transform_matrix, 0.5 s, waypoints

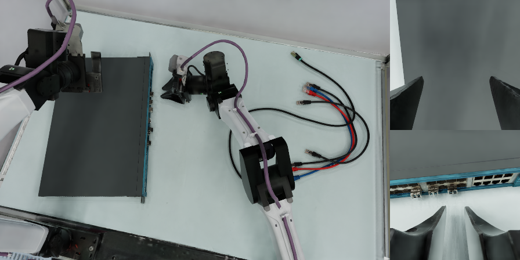R 483 132 32, -11 98 -19, 99 11 -3, 26. L 425 340 137, 59 21 -78, 19 -97 -12, 88. Camera 155 -39 752, 29 7 -95, 20 -98 -1
right matrix: 0.013 0.994 -0.113 0.483 0.189 0.108 0.976 0.132 0.982 -0.034 -0.187 0.032; gripper: 0.026
left matrix: 0.781 0.191 0.595 0.425 0.080 -0.975 0.209 0.340 0.620 -0.116 -0.776 0.137; gripper: 0.088

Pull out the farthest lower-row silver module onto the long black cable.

right matrix: 0.011 0.993 -0.116 0.479 0.185 0.112 0.976 0.147 0.983 -0.033 -0.182 0.026
